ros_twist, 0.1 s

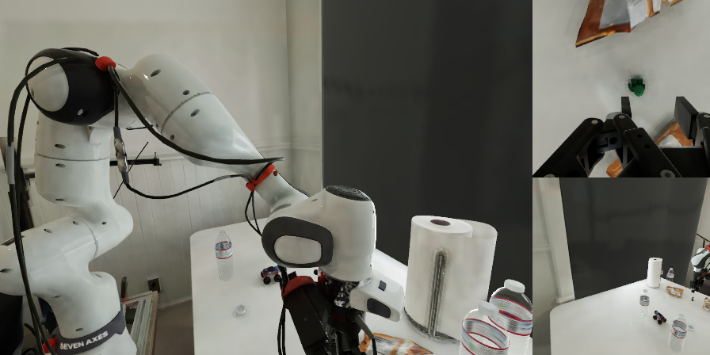R 460 -302 97, -2 1 -100, 21 98 1, 47. Camera 228 -561 533, 37 91 -19, 92 -38 -5

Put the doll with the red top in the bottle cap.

twist: {linear: {x: 0.000, y: 0.000, z: 0.000}, angular: {x: 0.01, y: 0.02, z: 0.01}}
gripper: {position: 0.046}
